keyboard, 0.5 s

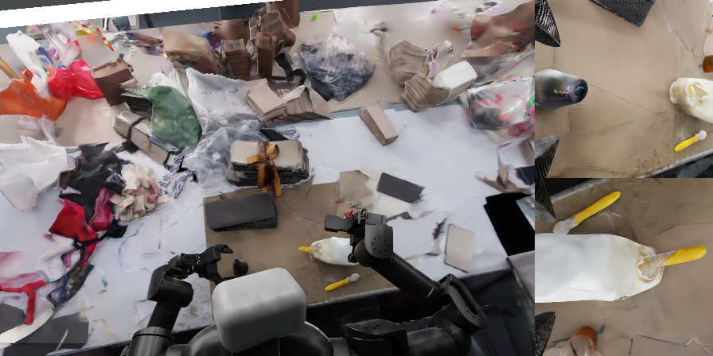R 314 1090 308, 0 100 0, 17 0 99, 92. L -119 1168 254, 69 71 15, 21 0 -98, 92. Camera 1247, 0 88 48, 100 0 0

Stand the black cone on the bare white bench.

R> x1 L> f1 w1 x47
